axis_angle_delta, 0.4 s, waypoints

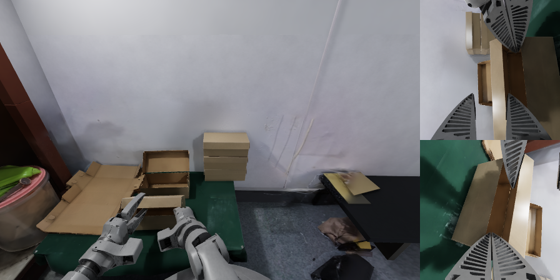R 501 166 107, 76 40 -51, 44 25 86, 0. L 483 286 176, 97 -19 -14, -13 4 -99, 67. Base. Camera 33 26 714, 87 0 -49, 0 -100 0

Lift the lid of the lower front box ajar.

right position: 0.3 0.1 -0.9; rotation: 0.87 0.39 0.29 0.2
left position: -0.8 0.1 -1.8; gripper: 6.8
base: 0.0 0.0 0.0
